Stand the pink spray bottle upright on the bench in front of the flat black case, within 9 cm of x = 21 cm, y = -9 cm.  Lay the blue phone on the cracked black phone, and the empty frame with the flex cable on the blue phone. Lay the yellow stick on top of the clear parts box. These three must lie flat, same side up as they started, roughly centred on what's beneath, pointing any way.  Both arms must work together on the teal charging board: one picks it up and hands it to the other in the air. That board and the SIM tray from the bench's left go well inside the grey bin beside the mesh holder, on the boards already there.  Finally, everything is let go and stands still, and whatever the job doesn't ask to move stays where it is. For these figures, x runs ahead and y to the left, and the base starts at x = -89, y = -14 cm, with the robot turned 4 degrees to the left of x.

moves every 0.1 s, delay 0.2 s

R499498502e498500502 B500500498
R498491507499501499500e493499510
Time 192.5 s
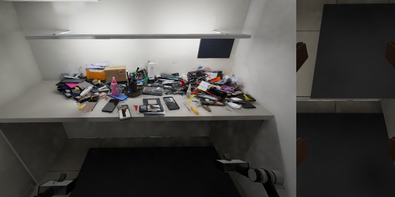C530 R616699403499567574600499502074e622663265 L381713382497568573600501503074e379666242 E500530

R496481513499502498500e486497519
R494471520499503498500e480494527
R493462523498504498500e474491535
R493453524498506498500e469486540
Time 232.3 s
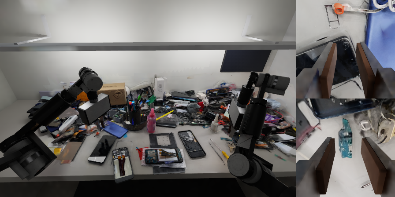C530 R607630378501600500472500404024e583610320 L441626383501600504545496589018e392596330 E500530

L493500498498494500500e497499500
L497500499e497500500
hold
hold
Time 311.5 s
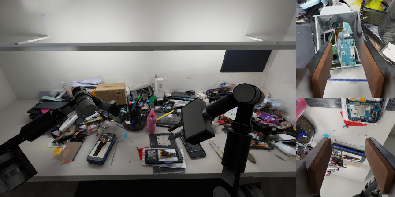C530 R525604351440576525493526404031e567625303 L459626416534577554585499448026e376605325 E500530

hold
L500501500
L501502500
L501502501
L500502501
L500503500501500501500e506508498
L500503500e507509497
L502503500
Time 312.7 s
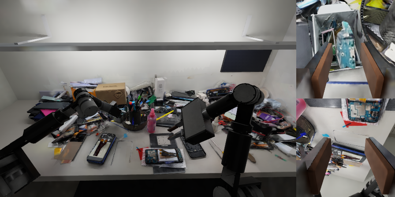C530 R525604351440576525493526404031e567625303 L459628416533577555585500448026e378608324 E500530

L501503500
L501502500
L500502500
L499502500
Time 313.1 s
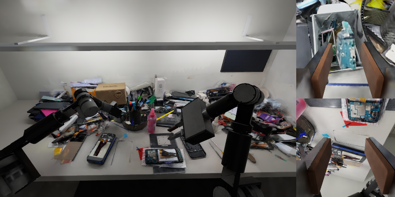C530 R525604351440576525493526404031e567625303 L460628416534576555585500448026e378608324 E500530

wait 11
L499500500e498498501
L498498501e495492502
L498497501e494491503
L499498501e497496501
hold
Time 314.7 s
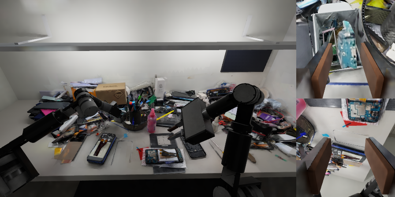C530 R525604351440576525493526404031e567625303 L459628417533577555585500448026e377606325 E500530

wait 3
L500501500
L500502500
L500503501
L500503501
L500502500e505507498
L500502500e506508498
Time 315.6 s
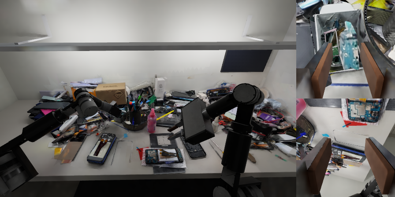C530 R525604351440576525493526404031e567625303 L459628417533577555585500448026e377606325 E500530

hold
hold
hold
hold
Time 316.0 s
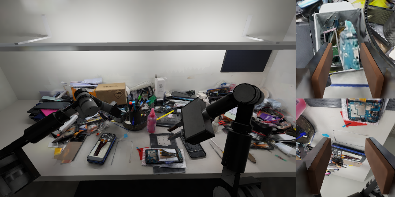C530 R525604351440576525493526404031e567625303 L459629417533577555585500448026e378608324 E500530

L500501500
L500502500
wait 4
L500500500499500500486
L500500500499500499486
L499500500500500500495
L499500500500500500495
L500500500500500500495
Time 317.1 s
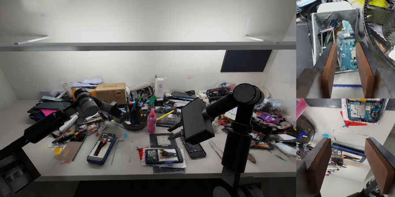C530 R525604351440576525493526404031e567625303 L459629417534577555585500448017e378608324 E500530

L500500500500500500505
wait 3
L500499500
L500498500
L500498501
L501499502
L502499502
L502499502
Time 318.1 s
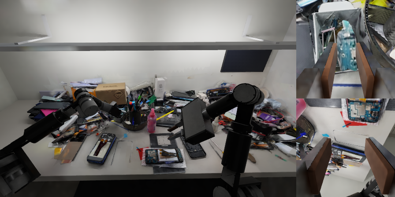C530 R525604351440576525493526404031e567625303 L459629417534577554585500448017e378607324 E500530

L501499502
L501499502
hold
hold
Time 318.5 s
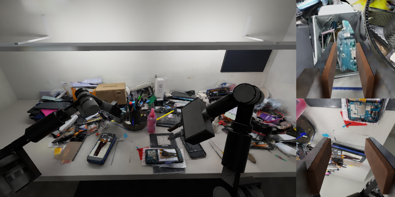C530 R525604351440576525493526404031e567625303 L460629418534577554585500448017e379607325 E500530

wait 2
L501499501
L501499502
L501500501500500500514
L500500500500500500506
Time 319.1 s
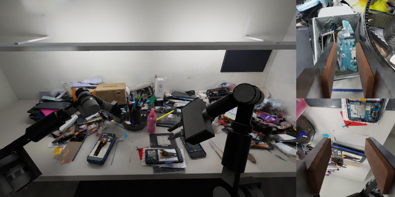C530 R525604351440576525493526404031e567625303 L460629419534577554585500448017e379607325 E500530

hold
hold
hold
hold
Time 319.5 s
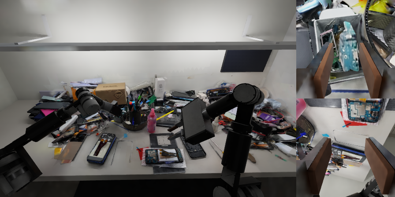C530 R525604351440576525493526404031e567625303 L460628419534577554585500448024e379606325 E500530

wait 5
L496487497e496493502
L489463489e487480506
L488459488e485478506
L494480496e493489503
L499496500
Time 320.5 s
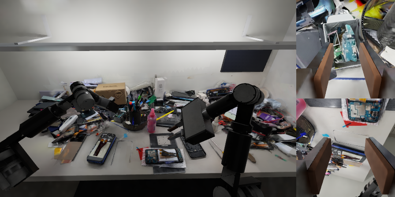C530 R525604351440576525493526404031e567625303 L456617415534577554585500448024e376602326 E500530

hold
hold
hold
hold
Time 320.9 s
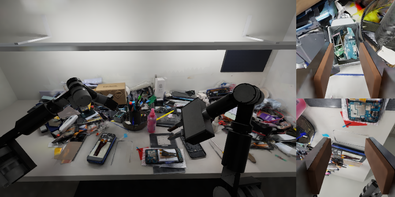C530 R525604351440576525493526404031e567625303 L456616415534577554585500448024e375600326 E500530

hold
hold
hold
hold
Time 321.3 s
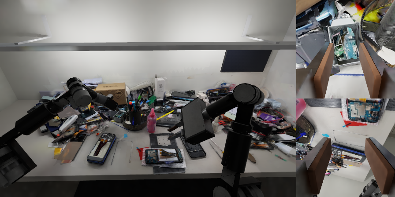C530 R525604351440576525493526404031e567625303 L456616415534577554585500448024e375600326 E500530

hold
hold
hold
hold
